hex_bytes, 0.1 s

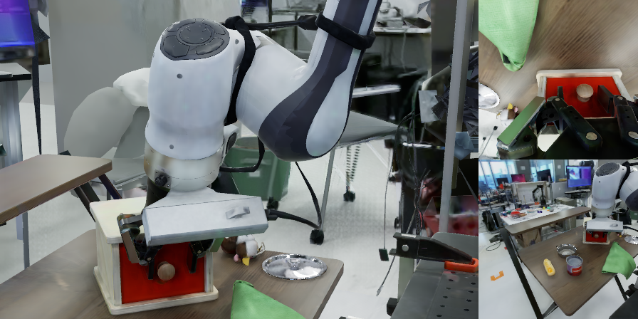R -90 367 881, -13 90 42, -95 2 -32, 52. Camera 427, 0 25 97, 100 0 0

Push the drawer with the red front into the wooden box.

80080080080080080067B
